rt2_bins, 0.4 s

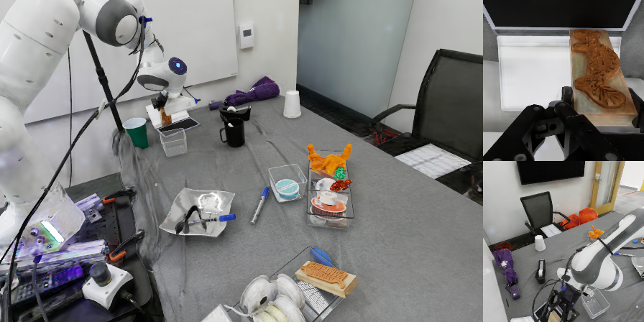R 438 546 121, -12 71 -69, -99 -16 1, 51. Camera 252 -727 635, 33 75 -57, 89 -44 -7

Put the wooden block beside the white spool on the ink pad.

0 130 115 122 119 128 129 221
